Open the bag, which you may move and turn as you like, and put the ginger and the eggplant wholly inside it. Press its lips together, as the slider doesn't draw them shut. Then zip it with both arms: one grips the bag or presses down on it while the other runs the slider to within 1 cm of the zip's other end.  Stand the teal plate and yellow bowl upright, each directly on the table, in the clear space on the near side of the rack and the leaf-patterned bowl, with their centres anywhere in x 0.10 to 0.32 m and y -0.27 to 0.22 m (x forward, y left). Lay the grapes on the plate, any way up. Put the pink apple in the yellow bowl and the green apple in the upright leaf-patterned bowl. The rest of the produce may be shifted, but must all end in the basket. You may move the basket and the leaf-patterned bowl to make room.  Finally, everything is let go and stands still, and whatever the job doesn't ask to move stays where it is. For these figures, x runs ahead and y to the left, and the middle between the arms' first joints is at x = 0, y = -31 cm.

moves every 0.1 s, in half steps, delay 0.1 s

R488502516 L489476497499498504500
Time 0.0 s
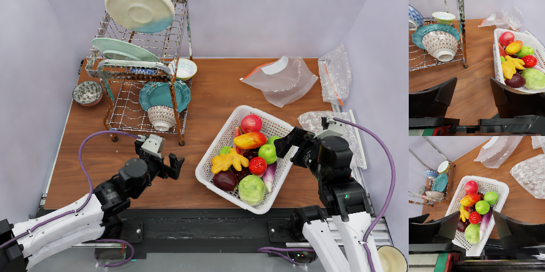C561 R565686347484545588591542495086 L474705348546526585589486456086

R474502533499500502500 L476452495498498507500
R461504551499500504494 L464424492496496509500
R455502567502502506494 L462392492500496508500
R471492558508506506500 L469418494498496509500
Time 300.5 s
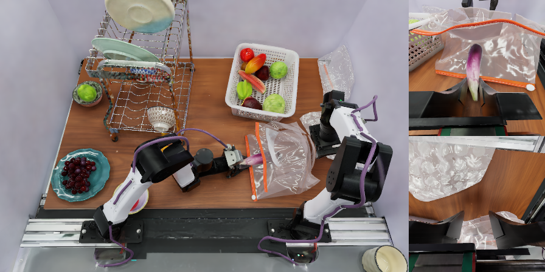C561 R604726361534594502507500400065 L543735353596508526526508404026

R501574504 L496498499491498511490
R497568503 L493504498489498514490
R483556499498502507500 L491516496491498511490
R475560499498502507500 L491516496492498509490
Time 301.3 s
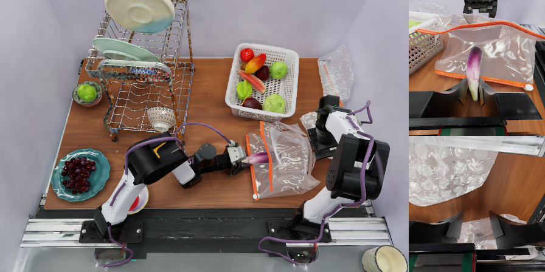C561 R606730362540592504508500400065 L544733353596513525525506403026

R437554498497504518500 L498514499495498506490
R428556496496504522500 L500514500495498506490
R423558493497504526500 L502514499495498504490
R417558493496504528500 L502514501497498503490
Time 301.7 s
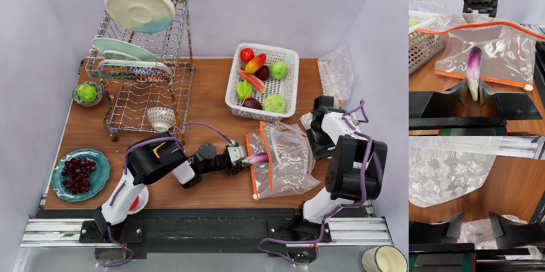C561 R605730362546589504508500400065 L544733353596513525525506403026

R414558492497502532500 L503514503
R410562491496502535500 L504514505497496503490
R404562491495502539500 L506514505497496503490
R401564489493502542500 L507514504497496503490
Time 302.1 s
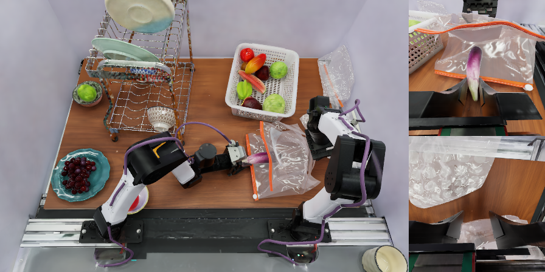C561 R605730362551586503507500400065 L544733353596513525525506403026

R401564489494502543500 L506514507497496503490
R401564489495500545500 L506514507497496503490
R403564489495500547500 L506512507
R403564489493500548500 L506512507
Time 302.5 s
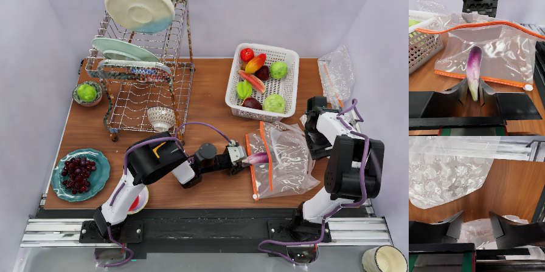C561 R605730362553585503506500400065 L544733353596513525525506403026

R401566489493500548500 L506514507
R401566489493500548500 L506512507
R403564489493500548500 L506512507
R401564489493500548500 L506512507
R401564489493500548500 L506512507
R401564489493500548500 L506512507
R403564489493500548500 L506512507
R401564489493500548500 L506512507
R401564489493500548500 L506512507
R500500500500500500500 L500500500500500500490
hold
R496502501
R494504502
R494504502
R492500500
R490494501
R485494500
R481494499
R477494500
R471492500
R469492501
R466492499
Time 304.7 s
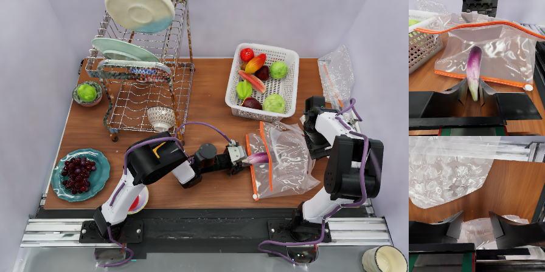C561 R605729362555584503507500400065 L544733353596514525525506403026

R465492500500500506500
R464492498500500508500
R466494499500500508500
R472496498500500508500
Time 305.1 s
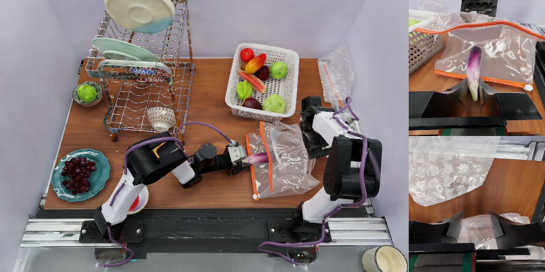C561 R603729362556583504507500400065 L544733353596514525525506403026

R474498497500502508500
R477498498501500510500
R477498498501500510500
R477498498499500511500
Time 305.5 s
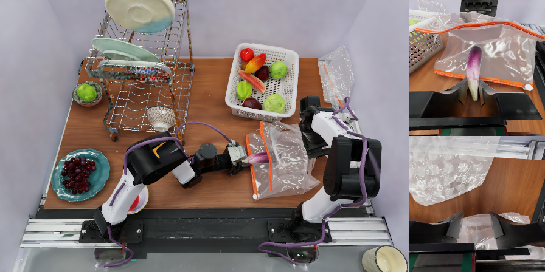C561 R603729362556583504507500400065 L544733353596514525525506403026

R477498498499500511500
R481500499500500508500
R487502500500500506500
R491502498
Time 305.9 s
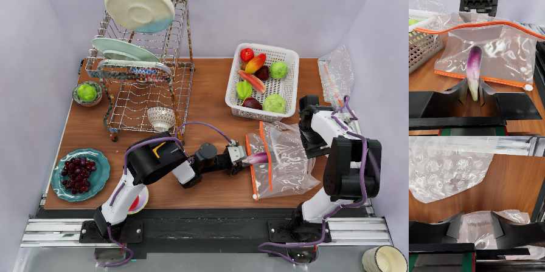C561 R600728362554584504507500400065 L543733353596514525525506403026

R494504500
R496504499
R496504501
R496504501
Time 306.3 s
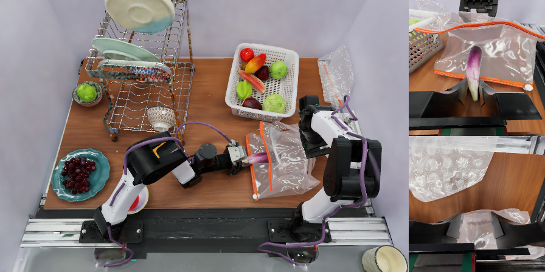C561 R600728362554584504507500400065 L543733353596514525525506403026

R498504501
R498504501
R498504501
R498504501
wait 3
R521502494498500515493
R547502488496500530493
R564502483496500543487
R573502485495498539491
R567500487493490527494
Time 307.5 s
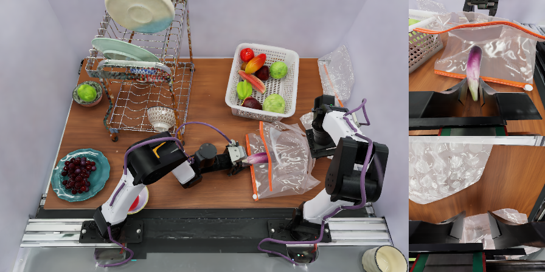C561 R603729360536593501502501400054 L543733353596514525525506403026

R555506496495486510500
R548512499497486497500
R547516497497490488500
R551520496496494485500
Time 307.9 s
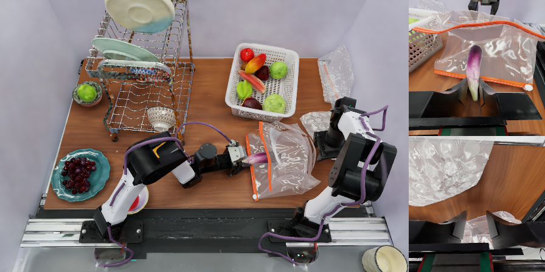C561 R606730359521598502505501400051 L543733353596514525525506403026

R549520496497496482500
R549524496497498482500
R547528497496500480500
R547532497496502480500
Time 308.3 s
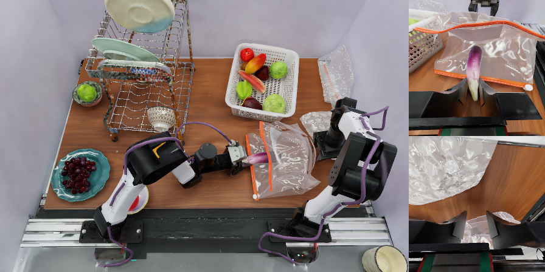C561 R606731359520598502507501400051 L544733353596514525525506403026

R547536497496502480500
R547534497496502480500
R547534497496502480500
R547534497496502480500
R546534495496502480500
R546534495496502480500
R546534495496502480500
R546534495496502480500
R546534495496502480500
R546534495496502480500
R547534497496502480500
R547534497496502480500
R546534495496502480500
R547534497496502480500
R500500500500500500500
hold
R504500499
R508502500
R506488500
R504476501
R502464501 L485500498
R508454498500502494500 L470500496
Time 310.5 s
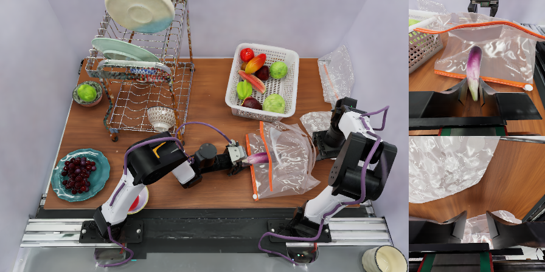C561 R604730359515599503507502400051 L544733353596514525525506403026

R508458493499502484500 L455502495
R510464491498502473500 L446498493
R509474489499504467500 L444488495501504498490
R513482486498506463500 L443484498
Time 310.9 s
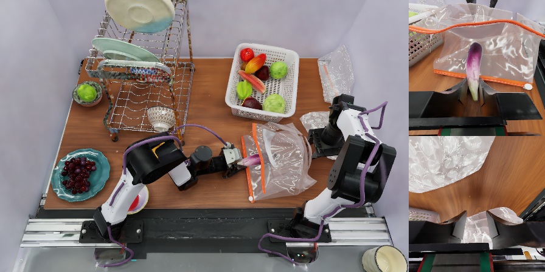C561 R598726359512599503508502400051 L538735352595516526525505403026

R517488480496508459500 L445480497503506497490
R522490477496510457500 L445478497505504496490
R525490478495510456504 L445478497505504496490
R527488478497510455500 L446478499507504496490
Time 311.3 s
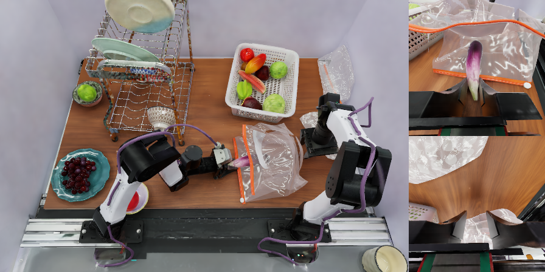C561 R592725359517598503508502400051 L530736351596517524524503403026

R527488479497510455505 L446476501507504496490
R527486479499510454500 L448476501509504495490
R539486484498510459500 L463476501509504495490
R549486488499508463500 L480476502511504495490
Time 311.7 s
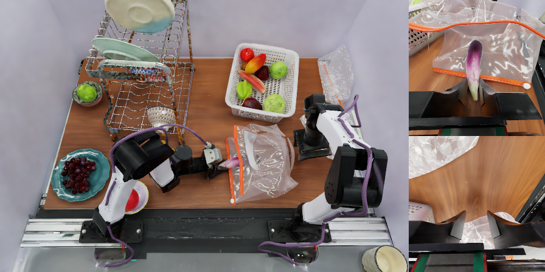C561 R586725357525597501506499400056 L522736350596518523523501403026

R558486491501508466500 L493474504511502495490
R558488493501504468500 L497476503511502495490
R557508494502502470500 L497476503511502495490
R555526494502502470500 L497474503511502495490
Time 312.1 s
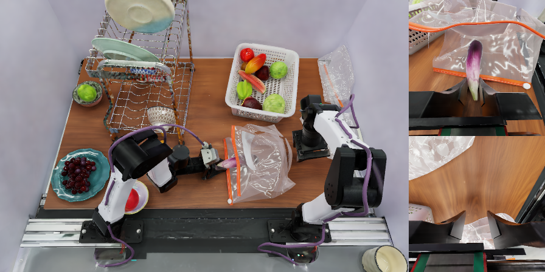C561 R587725356527596500504499400056 L521736350596518523523501403026

R552524499502502472500 L497476505511502495490
R549530504503500474500 L499478504509502495490
R549536502501500475500 L499482504507502496490
R549542502499500475500 L501484504505500494490
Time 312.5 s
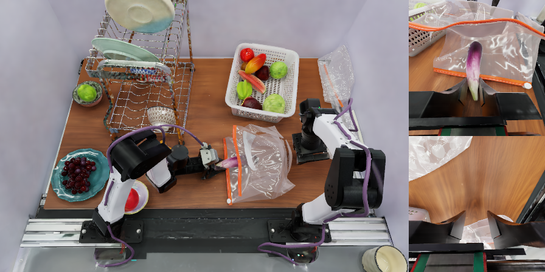C561 R587728355529596500504499400056 L521735350596517522522503403026

R547536503499500475500 L501490504
R545532504498500478500 L501494504
R543528504500500477500
R545530504500500477500 L499502504
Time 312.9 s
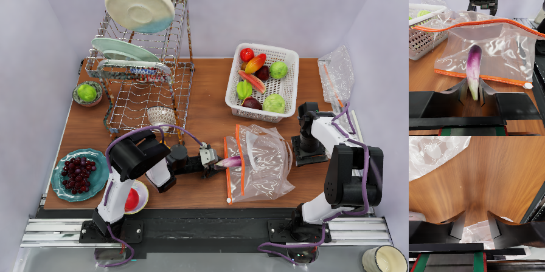C561 R588732355530595500504499400056 L521733350597514522521505402026

R543534504500500477500
R545540504498500478500
R545546504498500478500
R545544504498502478500
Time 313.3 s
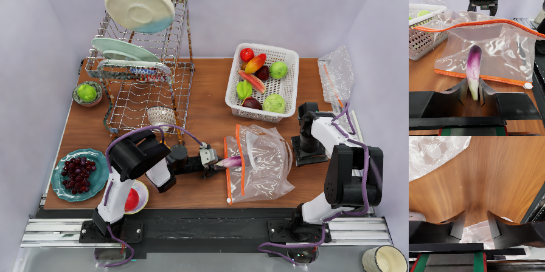C561 R588732355530595501504500400056 L521733350597514522521505402026

R543544504500502477500
R543540504500502479500
R543540504500502479500
R543540506500502479500
R541540505500500479500
R541540505500500479500
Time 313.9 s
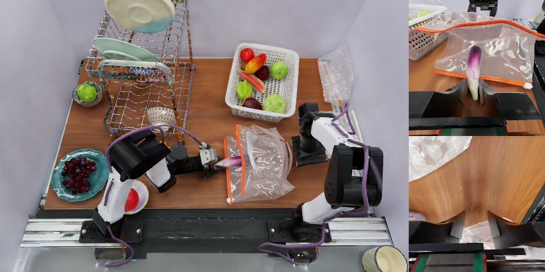C561 R588732355531595501504500400056 L521733350597514522521505402026

R541540505500502479500
R542540507500502479500
R542540507500502479500
R541540505500502479500
R541540505498502480500
R541540505500502479500
R500500500500500500500 L500500500
hold
R502506499
R504506501
R498506501
R490504501
R484504501
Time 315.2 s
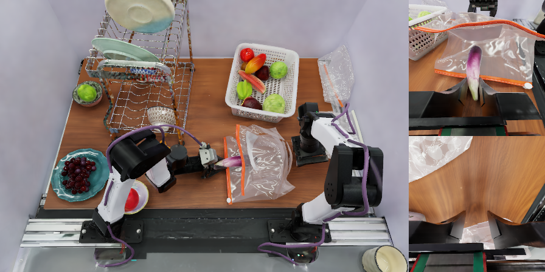C561 R588732355531595501504500400056 L521733350597514522521505402025

R477504500
R479504500
R485506500
R490508501
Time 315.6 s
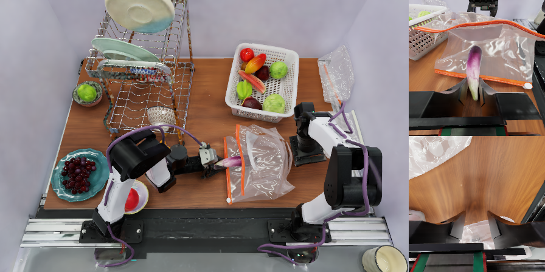C561 R587731355533594502504500400056 L521733350597514522521505402025

R492508500
R492514500
R492518500
R492524502
R492528500
R493534498
R493538498
R493538498
R493538498
R493538498
R493538498
R493538498
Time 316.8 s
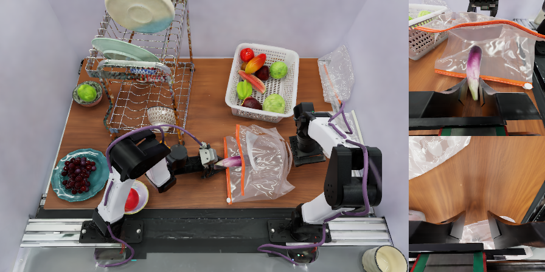C561 R586731355533594501504500400056 L521733350596514522522505403025

R493538498
R493538498
R493538498
R493538498
R493538498
R493536498
R493538498
R493538498
R498528499
R502520501
R502518501
R502518501 L504500501
R502518501 L509500502
R501518502 L513500502
R502518501 L518500503
R502518501 L521500506
R502518501 L524500510
R502518501 L528500511
R501518502 L532498511
R502518501 L532498511
R501518502 L532496511
R501518502 L531496512
R501518502 L530496510
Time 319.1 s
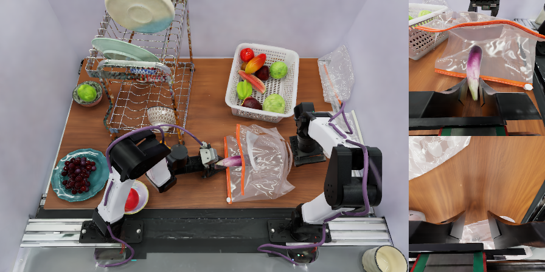C561 R587731355533594501504500400056 L521733351596514523522505403025

R501518502 L530496510
R501518502 L530496510
R501518502 L530496510
R501518502 L530496510
R501518502 L530496510
R501518502 L529496508
R501518502 L529496508
R501518502 L529496508
R501518502 L529496508
R501518502 L516496506
R501518502 L503496503501502502490
R501518502 L503498503
R501518502 L494496502498502507490
R501518502 L489496497498504509490
R501518502 L484494496496504509490
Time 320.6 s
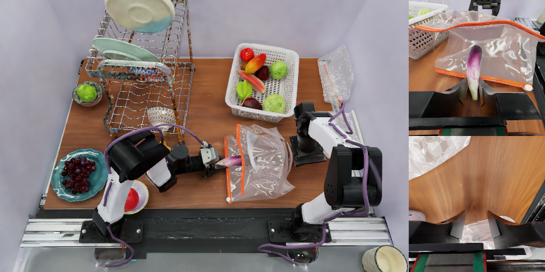C561 R587731355532595501504500400056 L521733351596516523523504403025

R502518501 L486488496496504516490
R504518501 L486482496495504524490
R509518502 L491482496495504524490
R513518502498500494500 L495486497495504520490
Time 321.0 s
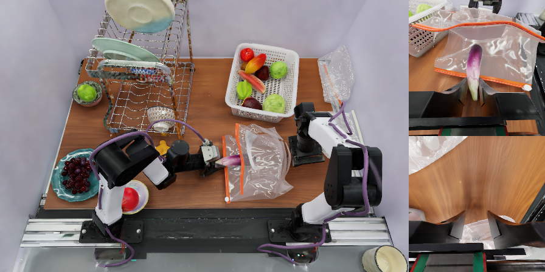C561 R584732355527596501504500400056 L518730350594526524523504403025

R519514501497500490500 L502496499497506511490
R519512501499500490500 L502502499498506507490
R519512501499500490500 L504502499499506504490
R519512501499500490500
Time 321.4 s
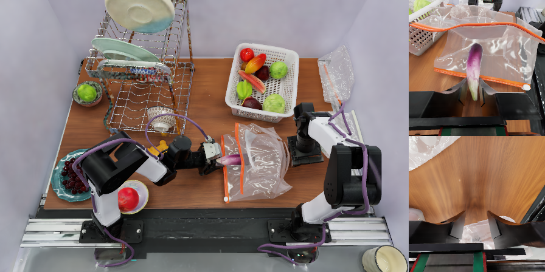C561 R584732355527596501504500400056 L518729350593530523523503403025

R519512501499500490500
R519512501499500490500
R519512501499500490500 L504500499
R519512501499500490500 L504498499
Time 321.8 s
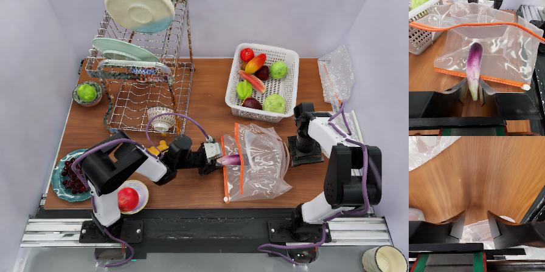C561 R584732355527596501504500400056 L518730350592532522523503403025

R519512501499500490500 L504496499
R519512501499500490500 L504494499
R519512501499500490500 L504494499
R519512501499500490500 L504494499
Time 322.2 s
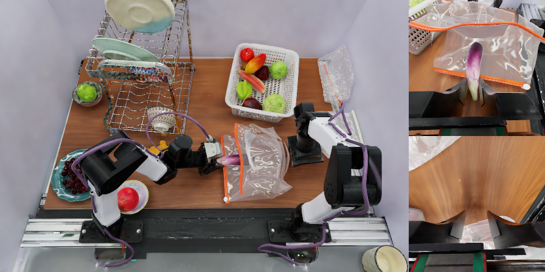C561 R584732355527596501504500400056 L518730350592533522522503402025

R519512501499500490500 L504494499
R519512501499500490500 L504494499
R519512501499500490500 L504494499
R518498503497500497500 L504496499
R517484508495500506500 L504494499
R534482511495500518500 L504496499
R552480514496500528500 L504494499
R570482517499496532508 L504494501
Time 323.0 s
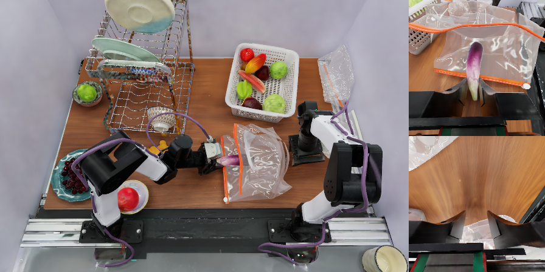C561 R585732355520598499502498400056 L518731350592534521521504402025

R572480517501492531508 L507486502502500493490
R552480514502488522506 L507484502502500493490
R529482508501486510500 L507486502502500493490
R516480504501486502500 L507486502502500493490
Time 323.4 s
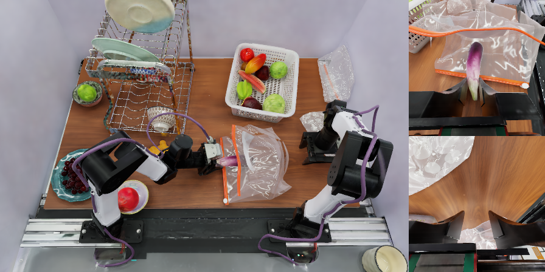C561 R594732357501600498499498400064 L518731350592534521521504402025

R511492503501488496500 L507486502503500495490
R516504506502492493500 L504486501
R520514505502494491500 L504490501
R520518505501496489500 L504490501
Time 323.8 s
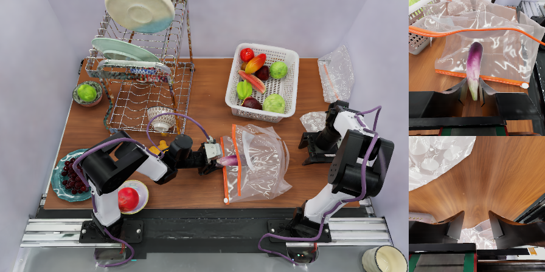C561 R593733357498600498502498400064 L518731350592533521521504402025

R521520502501496489500 L502492499
R521512502501496489500 L502494499
R522510504503496489500 L502494499
R522510504501496489500 L502494499
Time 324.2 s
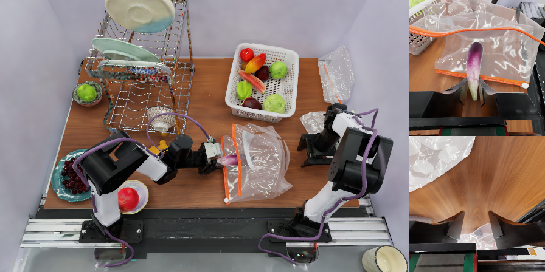C561 R593736357498600497502497400064 L518730351592533521521504402025

R521514502501496489500 L500496500
R521514502501496489500 L501494502
R521508502501496489500 L501496502
R522502504501496489500 L500496500
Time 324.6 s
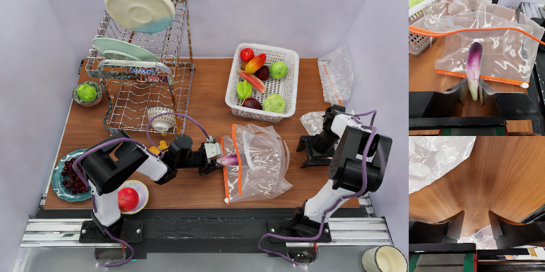C561 R593739357498600497502497400064 L518730351592533521521504402025

R522498504501496489500 L502496499
R522496504501496489500 L500496500
R521494502501496489500 L500496500
R521494502501496489500 L501496502
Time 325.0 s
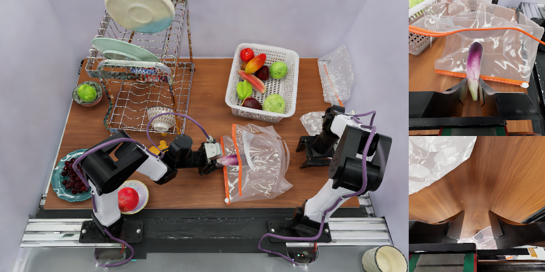C561 R593739357498600497502497400064 L518730351592532521521504402025

R521494502501498489500
R520494503501498489500
R516494504502500491500
R510494505503500495500
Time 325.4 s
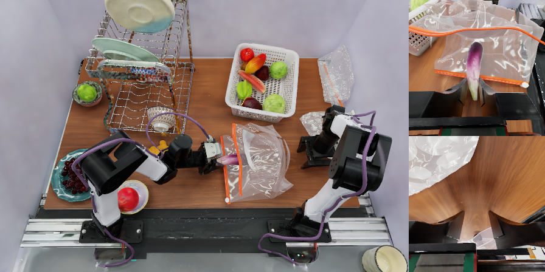C561 R594739357501600497504497400064 L518730351592532522521504402025

R506492507
R504492507
R502492508
R502492508
R502494506
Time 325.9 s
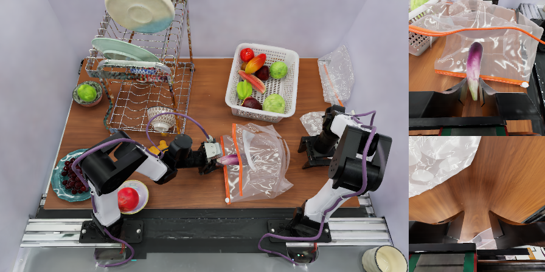C561 R595739357503600497504497400064 L518730351592532522521504402025

R501496504
hold
hold
hold
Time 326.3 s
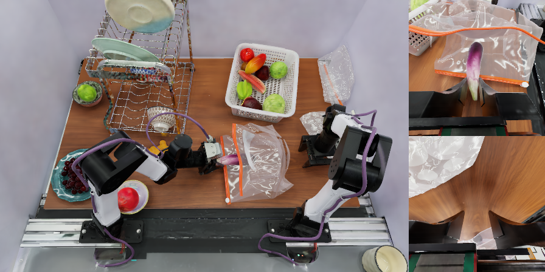C561 R595738357503600498504498400064 L518730351592532522521504402025

R492500500 L509500502
R485498500 L515500502
R479498500 L521500502
R477498498 L524500503
R474500497 L520508505
R474504495 L518514505
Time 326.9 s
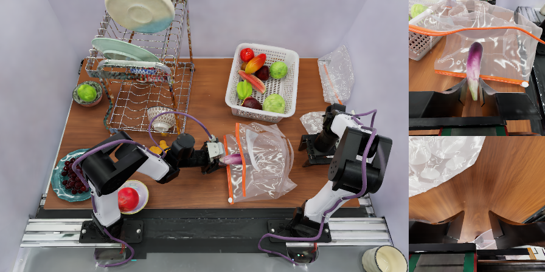C561 R595738358503600499504499400064 L521727350593530520520505402025

R472504491 L516518506497494503490
R472506489 L518522503495496504490
R474506489 L513520502497496503490
R478508488 L511518501
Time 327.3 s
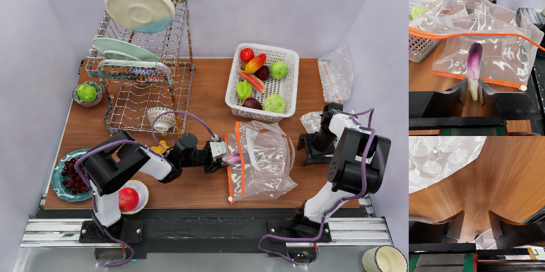C561 R593737359504600500505500400064 L523727351593530521521505402025

R481510485495502504500 L505516503
R483510484495502504500 L503516503
R483510484495502504500 L502516506
R485510486495502504500 L501516504
